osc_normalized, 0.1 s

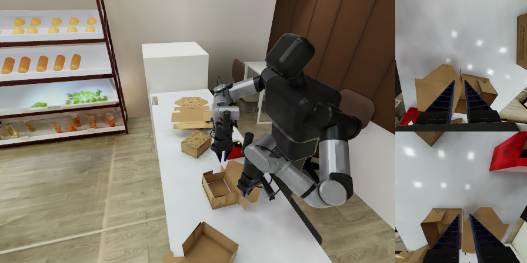R 317 -44 105, 1 0 -100, -99 -11 -1, 26. L 288 199 105, 1 0 -100, 95 30 1, 25. Camera 658 762 879, -20 -80 -56, -97 24 1

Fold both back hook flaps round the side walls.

[-0.003, 0.008, -0.043, 0.002, -0.003, -0.012, 0.50, 0.010, 0.006, -0.042, 0.009, -0.018, -0.007, 0.51]
